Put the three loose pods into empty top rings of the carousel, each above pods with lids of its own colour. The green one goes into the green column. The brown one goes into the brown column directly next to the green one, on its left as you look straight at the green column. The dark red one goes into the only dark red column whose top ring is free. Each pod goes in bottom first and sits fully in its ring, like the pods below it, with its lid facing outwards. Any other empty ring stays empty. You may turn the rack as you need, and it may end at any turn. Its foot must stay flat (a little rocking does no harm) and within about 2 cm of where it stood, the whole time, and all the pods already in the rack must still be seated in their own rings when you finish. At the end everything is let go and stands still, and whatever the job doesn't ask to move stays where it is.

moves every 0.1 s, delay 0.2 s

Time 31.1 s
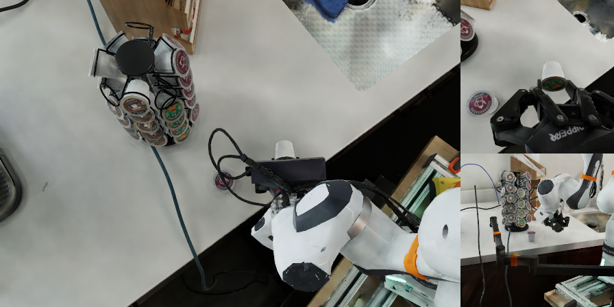C578 R529733299499577564600494508050e607600240

R453435494489476502490
R450438495490476502490
R449440497493477501490
R448440499494477501490
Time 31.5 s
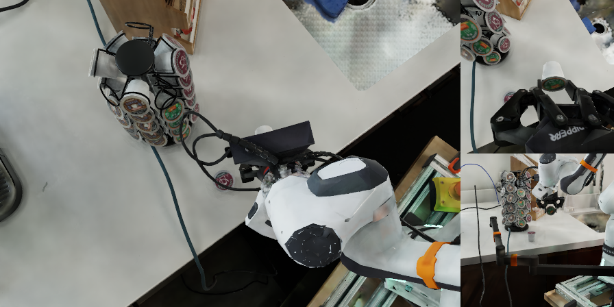C578 R515711301485583554595496531050e623601238

R447441500496478501490
R448441501498478502490
R447443502499478502490
R446445503499477501490
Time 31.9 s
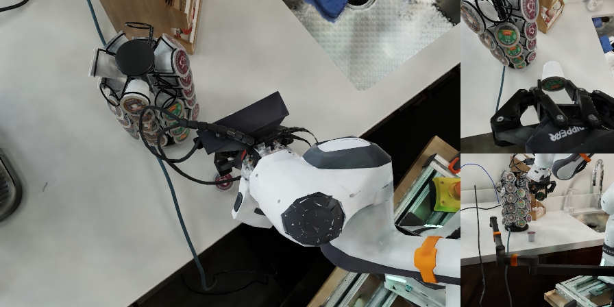C578 R502696302474583550588499548050e625602241

R455462503498480500490
R464477503497484500490
R473491502496487499490
R477496500496489500490
